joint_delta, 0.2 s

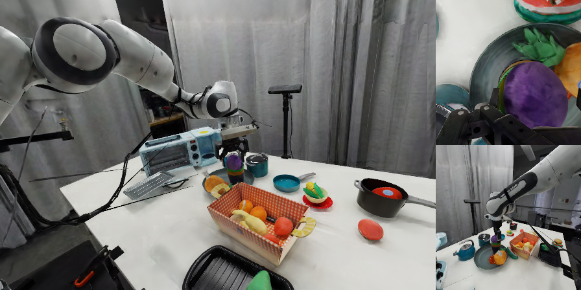R joints 3 44 -4 -81 3 123 -59, 723 -8 132, -3 -1 -100, -84 54 2, 85. Camera 174 -465 474, 68 66 -32, 65 -74 -14

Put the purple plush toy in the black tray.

R494500506496506516496459
